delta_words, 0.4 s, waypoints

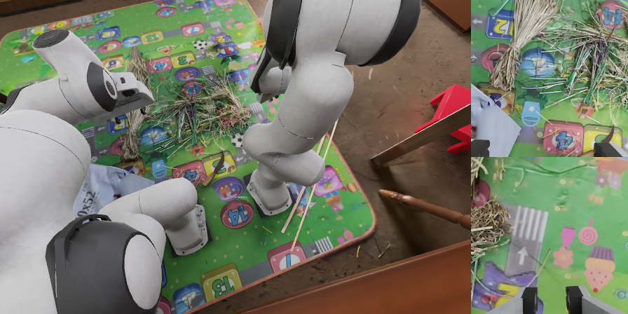R 186 730 604, 1 100 2, 84 -2 54, 24. L -363 526 360, 0 100 4, 91 -2 41, 78. Camera 860, 0 93 37, 100 0 0

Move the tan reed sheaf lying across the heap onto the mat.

R left 65 up 4 away 22 tipnear 1 ccw 13 open 1
